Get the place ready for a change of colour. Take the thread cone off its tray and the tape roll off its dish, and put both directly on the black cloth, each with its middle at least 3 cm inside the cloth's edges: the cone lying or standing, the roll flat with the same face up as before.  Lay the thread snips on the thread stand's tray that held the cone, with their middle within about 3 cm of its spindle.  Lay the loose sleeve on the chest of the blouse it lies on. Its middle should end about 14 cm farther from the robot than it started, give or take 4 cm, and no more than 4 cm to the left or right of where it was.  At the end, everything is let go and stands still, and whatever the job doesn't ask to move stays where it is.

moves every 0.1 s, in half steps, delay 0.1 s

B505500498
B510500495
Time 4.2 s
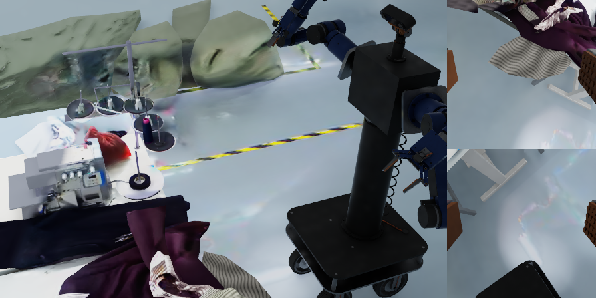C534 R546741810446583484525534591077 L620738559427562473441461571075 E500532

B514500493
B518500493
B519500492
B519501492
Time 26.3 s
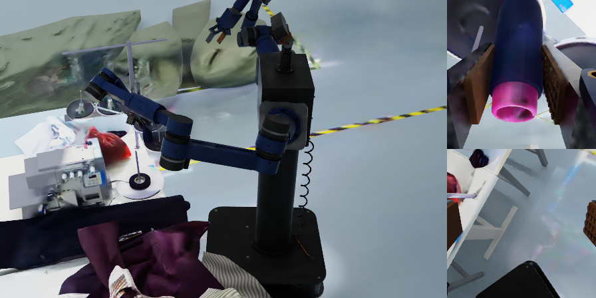C534 R481741821444583505557534575076 L423768682525587543413500549029 E500532

hold
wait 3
L498486500
L494474500
L484458492
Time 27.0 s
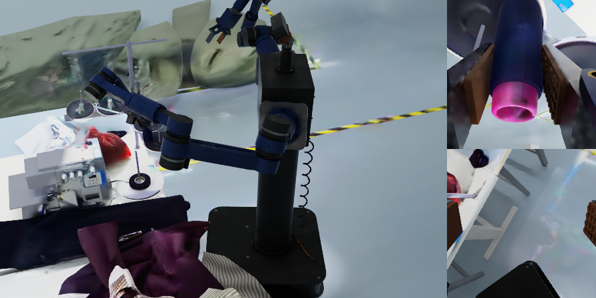C534 R481741821444583505557534575076 L422765682525587543413500549029 E500532

L474446484
L455464459
L443486437
L431504425500490500490
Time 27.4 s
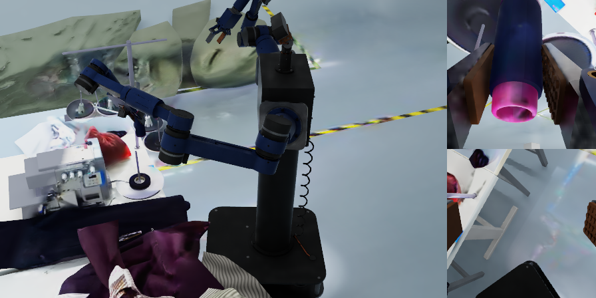C534 R481741821444583505557534575076 L414757673525587543413500550029 E500532

L427514419500484500490
L431528427500468498490
L439540443500452498490
L447552449500442498490
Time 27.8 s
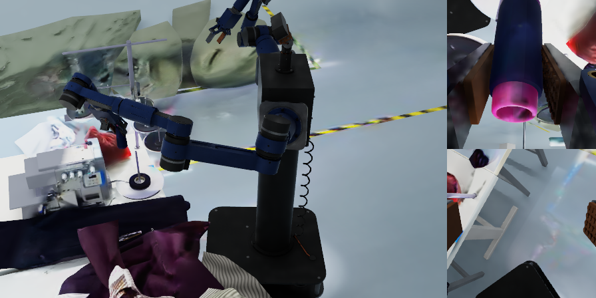C534 R481741821444583505557534575076 L400761660517586548405500532029 E500532

L449558449500434498490
L451560449500432498490
L451560451500432498490
L453562451498432498490
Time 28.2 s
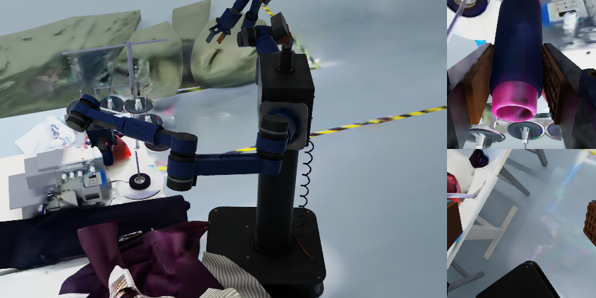C534 R481741821444583505557534575077 L388774650492586550402502480029 E500532

L451560453500432498490
L451560455500432498490
L451562453498432498490
L451562455498432498490
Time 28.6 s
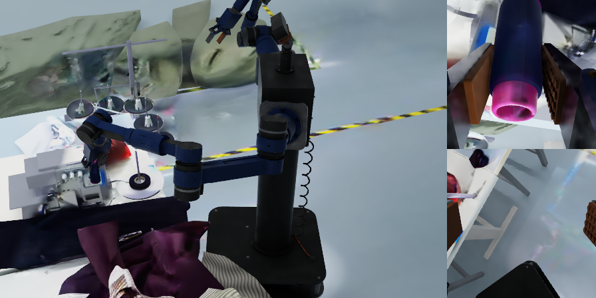C534 R481741821444583505556534575077 L374788638466587536432504427029 E500532

L451562457500434498490
L451562459500434498490
L453562459498434498490
L455564465498440500490
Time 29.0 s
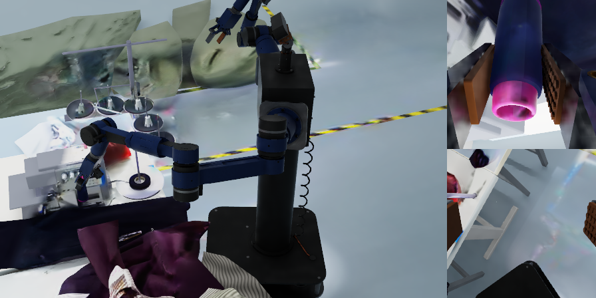C534 R481741821444583505556534575077 L363801628454587514480505402029 E500532

L459566469500444500490
L474562478500462498490
L486556490498480498490
L492554494498486498490
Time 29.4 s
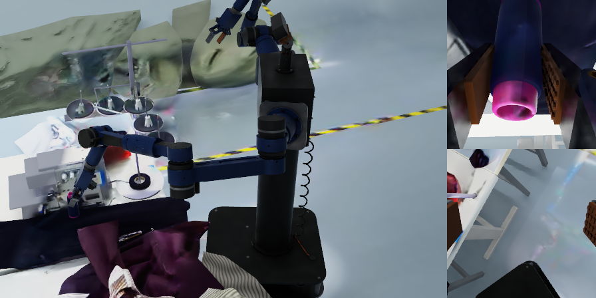C534 R481741821444583505556534575077 L357814622452588499511504401029 E500532

L496552498500492500490
L500552500
L500552498
L502544500
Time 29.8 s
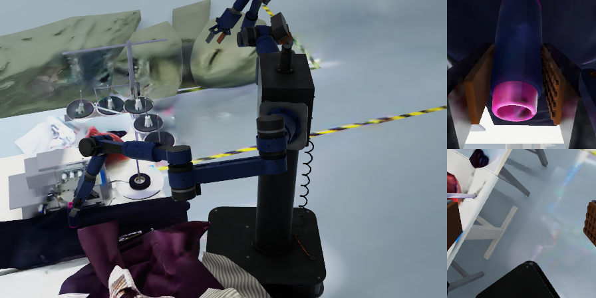C534 R481741821444583505556534575076 L356825622452588497515504401029 E500532

L504534500
L502518500
L500506500
hold
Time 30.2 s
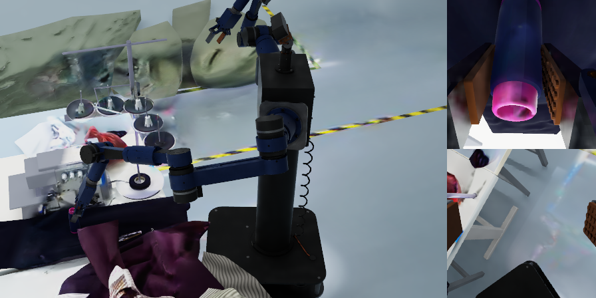C534 R481741821444583505556534575076 L356829622452588497515504401029 E500532

hold
hold
L500500500500498500524
L500500502500498500524
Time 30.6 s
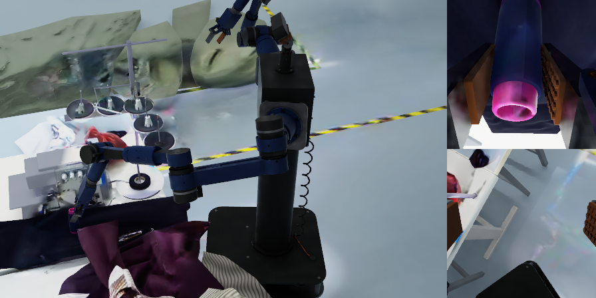C534 R481741821444583505556534575076 L356829622452588496515504401033 E500532

L500500502500500500519
hold
hold
hold
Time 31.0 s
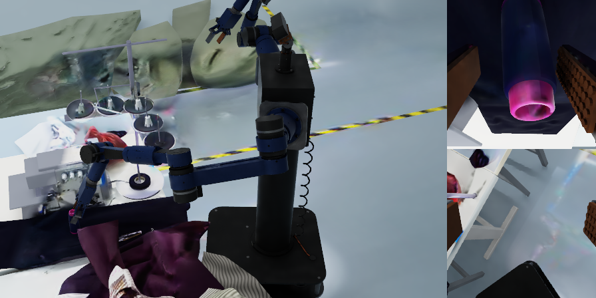C534 R481741821444583505556534575076 L356829622452588496515504401051 E500532

hold
L508490500
L514478502
L524454504
L534434501
L550432501500496498484
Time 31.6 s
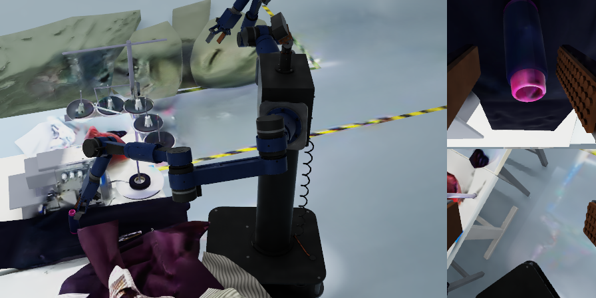C534 R481741821444583505556534575077 L361823622453588496516504401051 E500532

L568440503502494496484
L588468503502488494489
L604496498502482490500
L612510502502480488500
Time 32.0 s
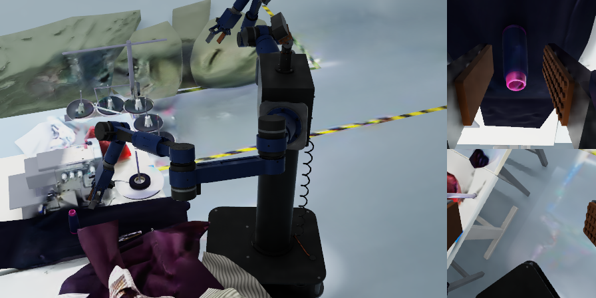C534 R481741821444583505556534575077 L381814623459591493526504404034 E500532

L618516500502478488500
L620520504502480488500
L618520502504478486500
L604516502504482488500
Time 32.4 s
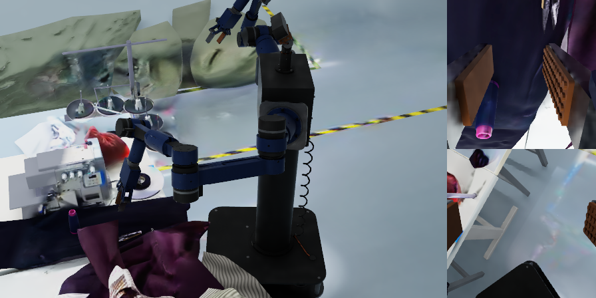C534 R481741821444583505556534575077 L404817623468594489541503409034 E500532

L590514500502486490500
L558510499500490494500
L532506499500494498500
L516504502
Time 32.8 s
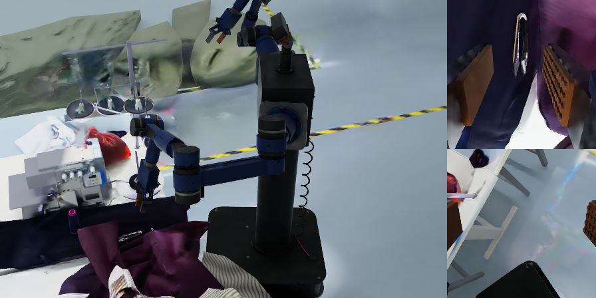C534 R481741821444583505556534575077 L420819623475596487550502414034 E500532

L504502500
hold
hold
L494510498500500498496
L488520496
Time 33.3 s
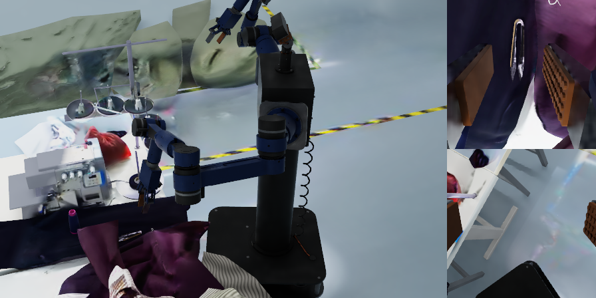C534 R481741821444583505556534575077 L421820623475596487551501414034 E500532

L478544488502500498500
L468564483
L470566483500498496500
L476562486
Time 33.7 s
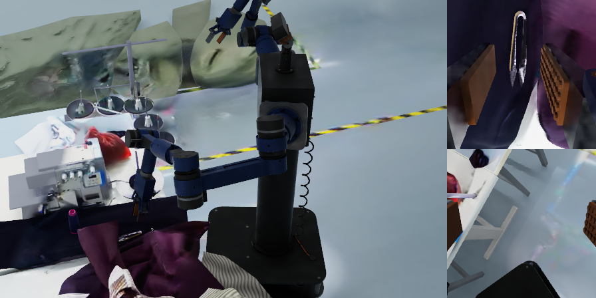C534 R481741821444583505556534575077 L415832620477597488551501414031 E500532

L484558490
L488556492
L492544494
L496532496
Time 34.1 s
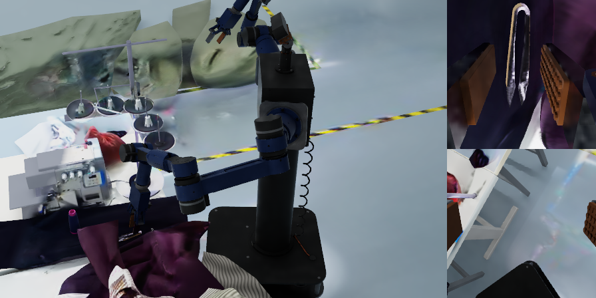C534 R481741821444583505556534575077 L412843619478597488551501414031 E500532

L498516498
hold
hold
hold
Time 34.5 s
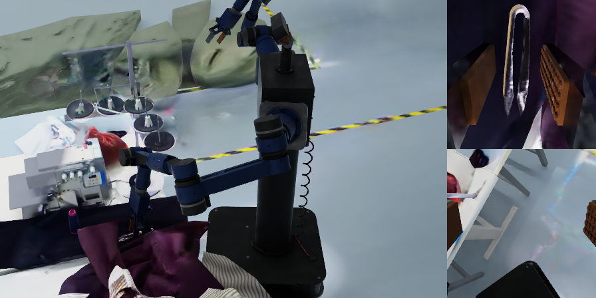C534 R481741821444583505556534575077 L411845618478597488551501414031 E500532

L500502500
L498504500
L500506500
L500506500
L498504498
L498504498
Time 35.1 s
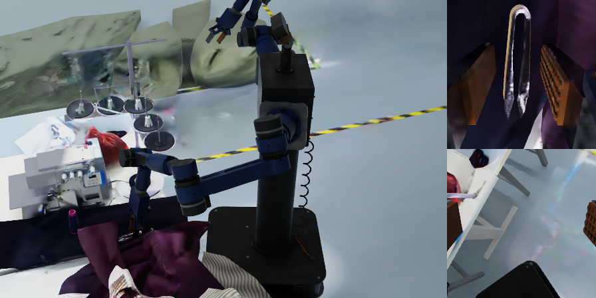C534 R481741821444583505556534575077 L411846618478597488551501414031 E500532

L500506500
L500506500
L500500500
L500500500
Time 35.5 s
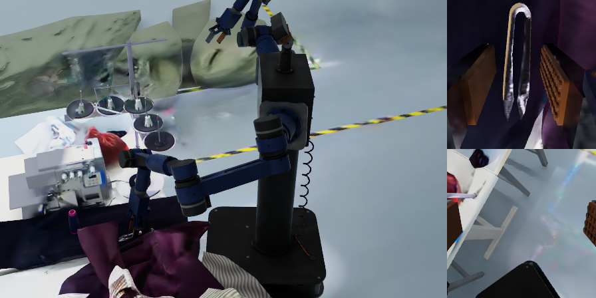C534 R481741821444583505556534575077 L411846618478597488551501414031 E500532

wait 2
L502498500
L502494500
L500494500500500500469
L500498500500500500468
L500500500500500500481
L500502500500500500488
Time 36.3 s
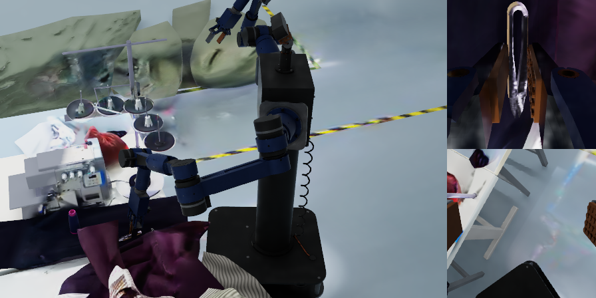C534 R481741821444583505556534575077 L411846618478597487551501414013 E500532

L500502500500500500488
L500500500500500500488
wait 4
L500486500
L500474500
L502442506
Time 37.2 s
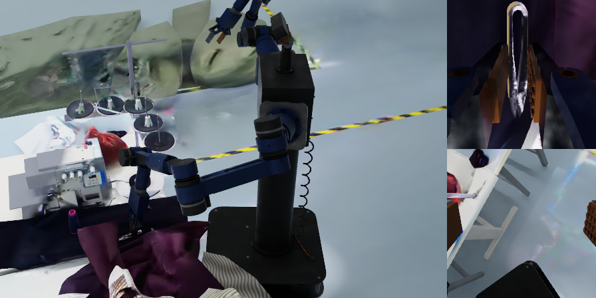C534 R481741821444583505556534575077 L411844618478597487551501414013 E500532

L506414510500502500490
L516398528498510502490
L529390546496514502490
L537392559494516502490
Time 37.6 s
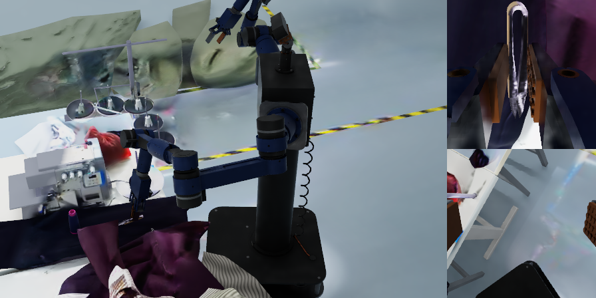C534 R481741821444583505556534575077 L416822624477596487546499411013 E500532

L539396563494518502490
L541398567496518500490
L541398565496518500490
L543398565494518502490
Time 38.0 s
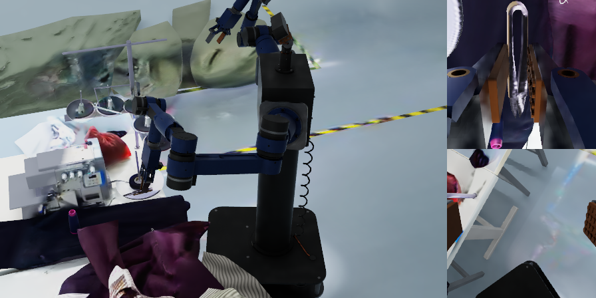C534 R481741821444583505556534575077 L424803635476596486536495407013 E500532

L543398565494518502490
L543398567494520502490
L543400567494518502490
L535426571496514502490
